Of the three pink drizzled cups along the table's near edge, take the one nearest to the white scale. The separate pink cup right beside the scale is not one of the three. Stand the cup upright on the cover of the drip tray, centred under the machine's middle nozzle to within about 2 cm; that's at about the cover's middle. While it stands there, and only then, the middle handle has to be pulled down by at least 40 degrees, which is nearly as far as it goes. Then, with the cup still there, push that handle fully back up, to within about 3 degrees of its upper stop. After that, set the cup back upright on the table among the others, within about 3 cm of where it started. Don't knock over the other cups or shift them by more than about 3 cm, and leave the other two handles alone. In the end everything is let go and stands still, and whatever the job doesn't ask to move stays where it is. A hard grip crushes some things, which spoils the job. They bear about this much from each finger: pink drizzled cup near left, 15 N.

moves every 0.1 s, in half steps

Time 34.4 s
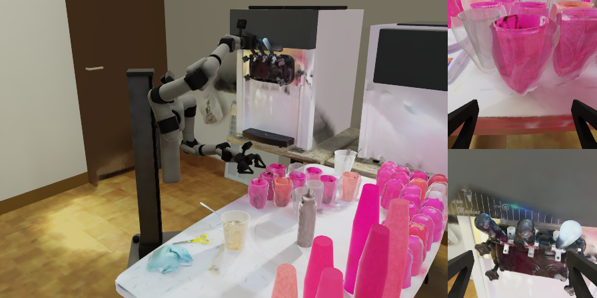C520 R531544777548500588588500452090e467573666 L540690694569518430428502430089e448691788

hold
L520504482
L540504466
L551498458
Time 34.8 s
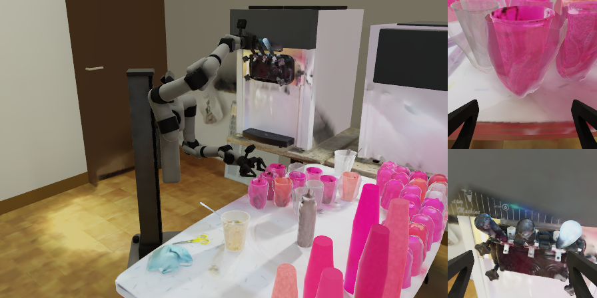C520 R531544777548500588588500452090e467573666 L544693689569520430429499430089e450691783

L554488454
L552490452
L550494453
L545490459500502496495
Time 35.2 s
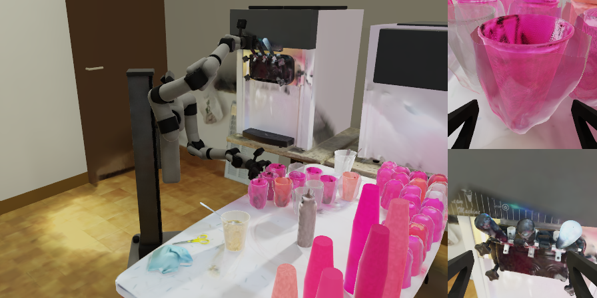C520 R531544777548500588588500452090e467573666 L554694680569519430429499430088e458688773

L541488462500502496495
L532488469502502496495
L525488477502502496495
L516490486500502496495e509494479
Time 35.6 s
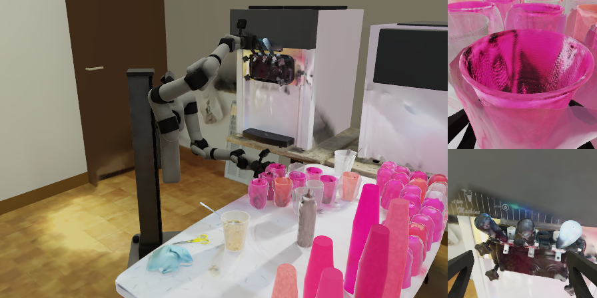C520 R531544777548500588588500452090e467573667 L560692675569519430429500430080e463685767

L511494493500500498495e502498484
L504496496500500498495
L500502496502502500495
L500502500502502498495
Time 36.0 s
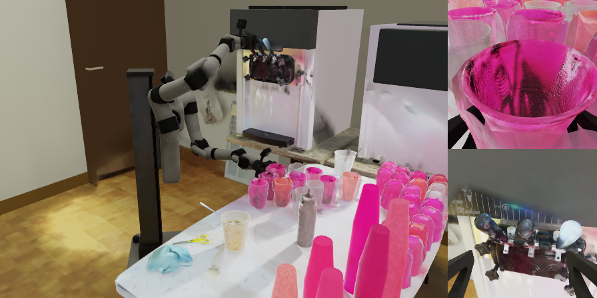C520 R531544777548500588588500452090e467573667 L561691674569518430429500430073e463685766

L500502500502502498495
L500502500502500498495
L500502500502500498495
L500502500502500500495
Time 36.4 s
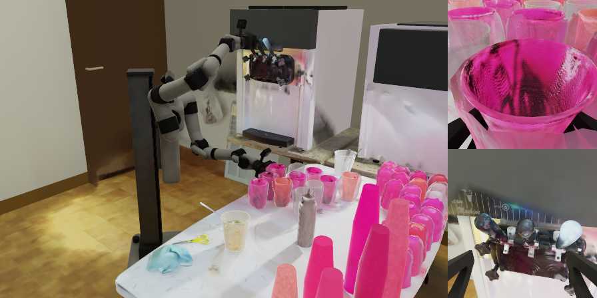C520 R531544777548500588588500452090e467573667 L561691674569518430429501430065e463685766

L500500500500500500495
L500500500500500500495
L500500500500500500495
L500500500500500500495
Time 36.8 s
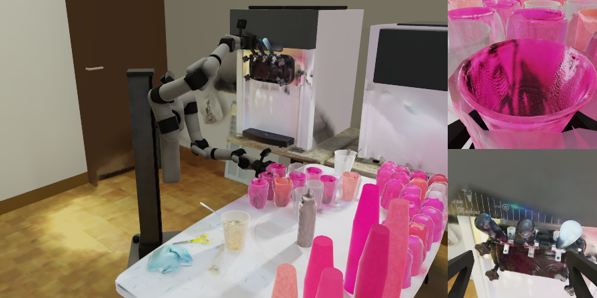C520 R531544777548500588588500452090e467573667 L561691674569518430429501430063e463685766

L500488500500500500508
L500476500
L493452505
L489436511
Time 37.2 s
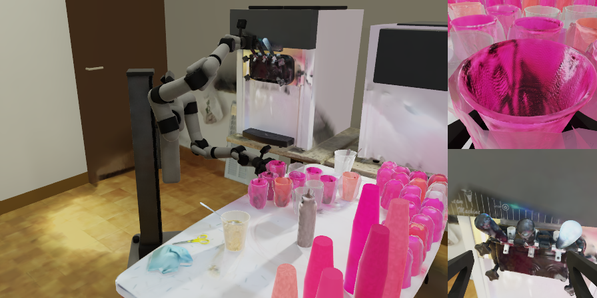C520 R531544777548500588588500452090e467573667 L560685675569518430429500430063e463685766

L491452505
L498488504
L498510502
L498508502
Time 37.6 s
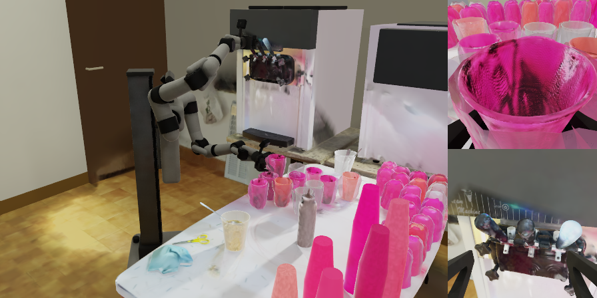C520 R531544777548500588588500452090e467573667 L560680675569516430428501430063e464684767

L498506500
L498504500
L498504500
hold
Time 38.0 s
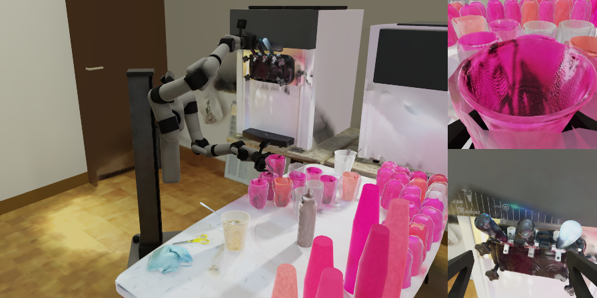C520 R531544777548500588588500452090e467573667 L559680675569517430429501430063e464685767

hold
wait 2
L493490527500496500500
L487482557500490500500
L488476565500488500500
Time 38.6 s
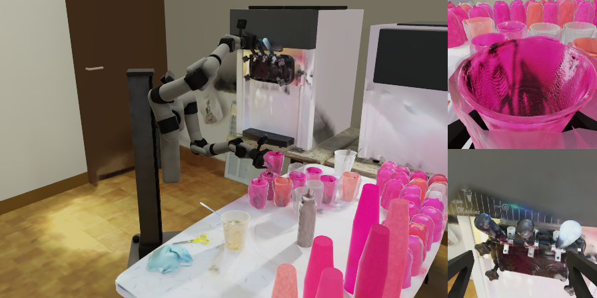C520 R531544777548500588588500452090e467573666 L557678681572517432431501427063e462686771

L492486566500488502500
L496484572500488500500
L496484568500488500500
L502486569500488500500e471518509
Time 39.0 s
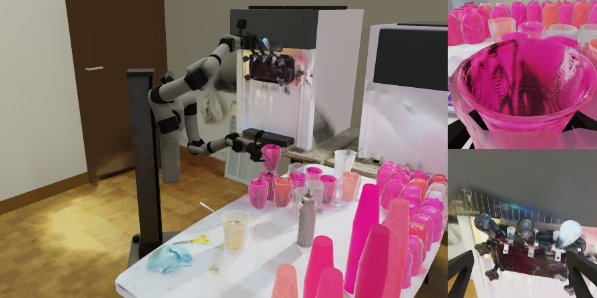C520 R531544777548500588588500452090e467573666 L556674695577518438437501422063e457688776

L506484571500486500500e470518501
L508482567500484500500
L511482564500486500500
L518480571500484498500
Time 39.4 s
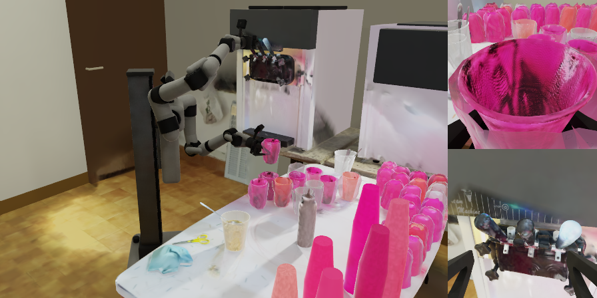C520 R531544777548500588588500452090e467573666 L558670708582517446445500416063e453691777

L520482571500484498500
L517482564500486500500
L520482567500484500500e493506491
L521480565500484500500e493506487
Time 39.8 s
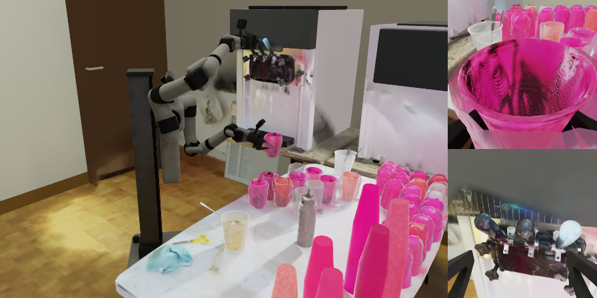C520 R531544777548500588588500452090e467573666 L562667722588518456455501411063e453691779

L519484565500486500500
L518476569498486498500
L518480567500486498500
L515488562500488500500
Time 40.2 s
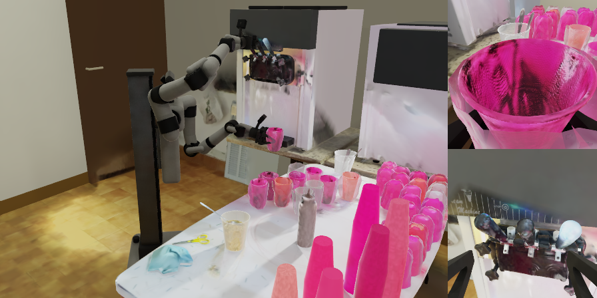C520 R531544777548500588588500452090e467573666 L566664735592518465464501407063e452692779

L514490568500486500500
L512486568498486498500
L507492565498488498500
L502496569498486500500
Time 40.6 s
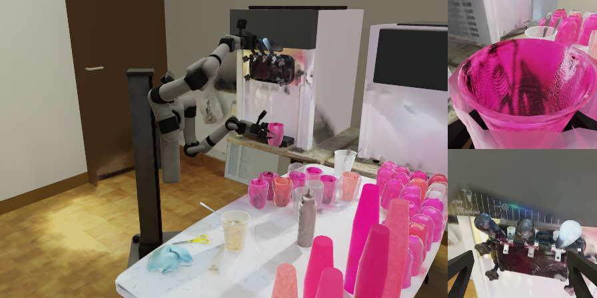C520 R531544777548500588588500452090e467573666 L568662749595517475474501403063e452692779

L501500564500488500500
L497500564500488500500
L494500570500488500500
L492498566500488500500
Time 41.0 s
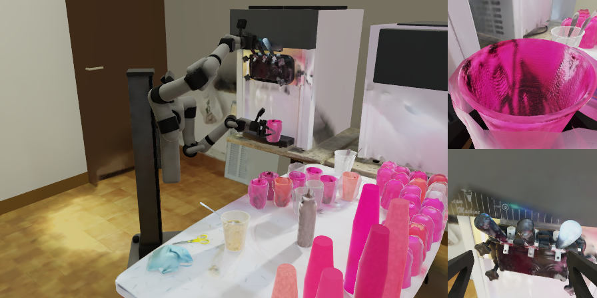C520 R531544777548500588588500452090e467573666 L568661763597517485484501401063e450693781

L492500566500488500500
L490500567498488500500
L490500567498488500500
L491500563500490500500
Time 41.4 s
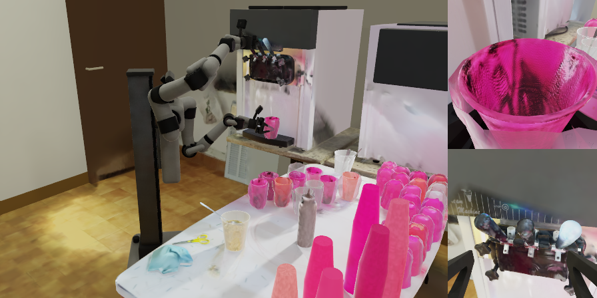C520 R531544777548500588588500452090e467573666 L567661777598517494494501400063e448694782

L490500567500488500500
L490500565500488500500
L493500562498490500500
L494498568498488500500
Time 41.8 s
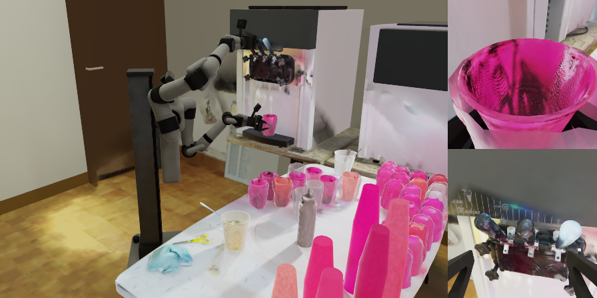C520 R531544777548500588588500452090e467573666 L565661792598518503503501400063e447694783

L494498566500488500500
L499500562500488500500
L502502567498488500500
L505504565498488500500
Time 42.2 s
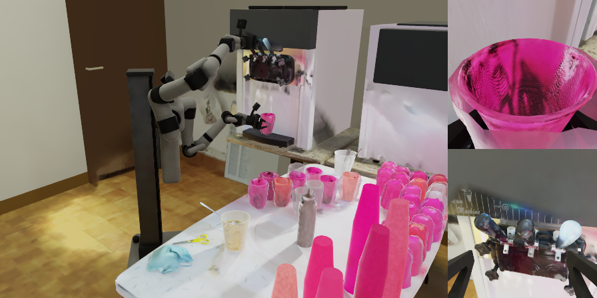C520 R531544777548500588588500452090e467573666 L564663806597520513513501401063e447694784

L507500557500490498500e506494517
L510496550500492496500e506494519
L506498549502490496500
L505498541500492496500
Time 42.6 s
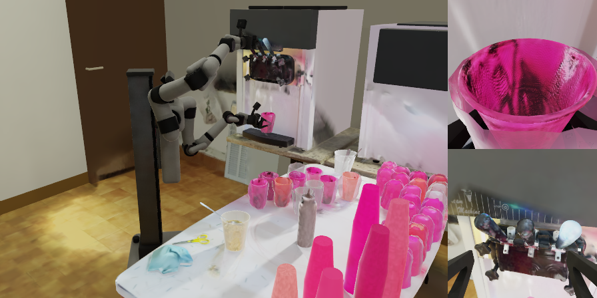C520 R531544777548500588588500452090e467573666 L566665815596519519519500402063e448694786

L504498531500494498500
L502502518
L502506504
L502510504
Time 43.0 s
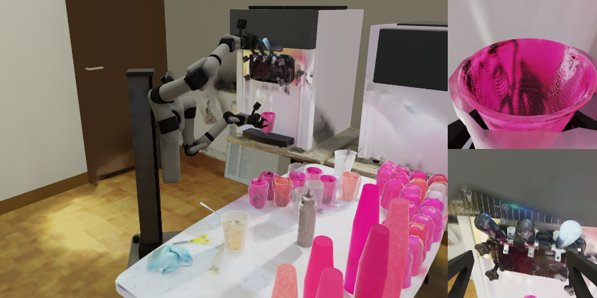C520 R531544777548500588588500452090e467573666 L566665818596518521521500402063e449693786

L500512502
L500512502
L500512502
L500510502
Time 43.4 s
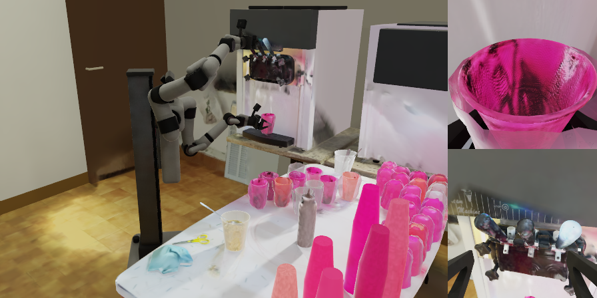C520 R531544777548500588588500452090e467573666 L566668819596518521521500402063e448694786

L500512502e491502509
L500506502500500498519e493500509
L498504500500500500519
L498502500500500500512
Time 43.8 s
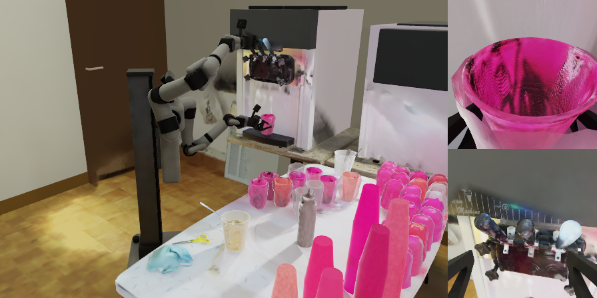C520 R531544777548500588588500452090e467573666 L567668819596518521521500402080e447694787

hold
hold
hold
hold
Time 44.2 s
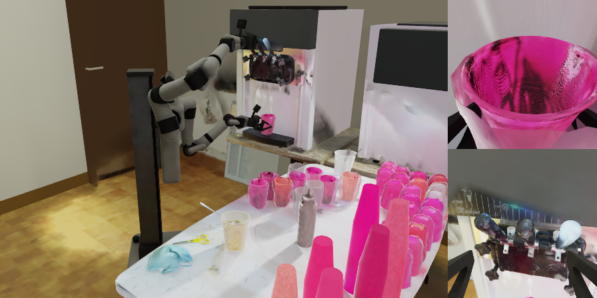C520 R531544777548500588588500452090e467573667 L566669819596518521521500402081e447694787

hold
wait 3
R509502511500498500494
R516502522500494500494
R517504528500492500488
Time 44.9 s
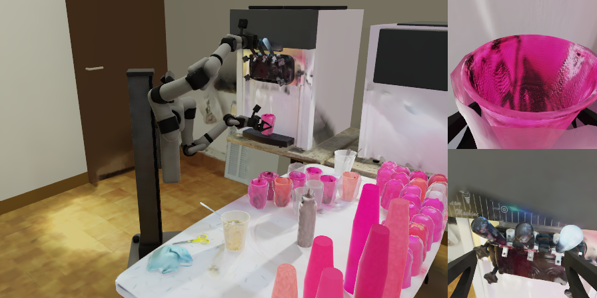C520 R533543779547499588588500453081e469573669 L566669819596518521521500402081e447694787

R515506530500492500488
R517504528500492500488
R517502528500492500488
R515502528500492500488
